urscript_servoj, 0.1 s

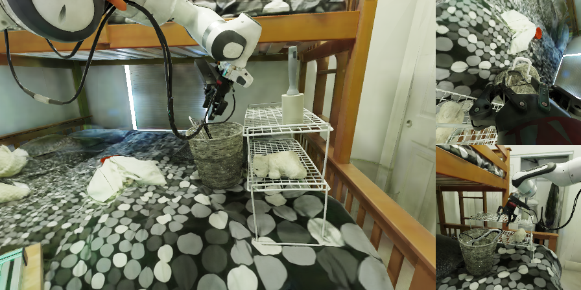R joints -12 33 25 -73 21 104 15, 688 207 374, -10 54 -83, 23 83 51, 70. Camera 217 -476 507, 57 76 -30, 80 -61 -1
servoj([-0.2099, 0.5747, 0.4365, -1.2824, 0.3717, 1.8080, 0.2608])
rq_move(52)

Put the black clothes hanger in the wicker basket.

servoj([-0.2502, 0.3977, 0.4484, -1.4824, 0.4304, 1.8290, 0.2490])
rq_move(1)
